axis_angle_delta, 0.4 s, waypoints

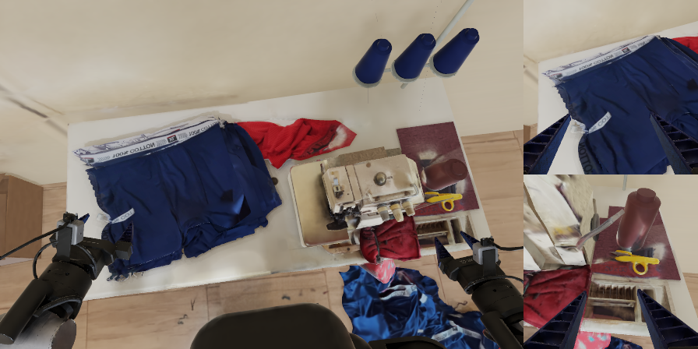R 196 -521 89, 82 3 -56, 8 -99 6, 67. L 343 310 191, 78 -23 -59, -30 -95 -2, 103. Camera 189 -27 978, 26 -4 -96, -14 -99 0

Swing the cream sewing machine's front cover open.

right position: -1.1 5.5 0.8; rotation: 0.38 -0.92 -0.10 5.3; gripper: 7.5
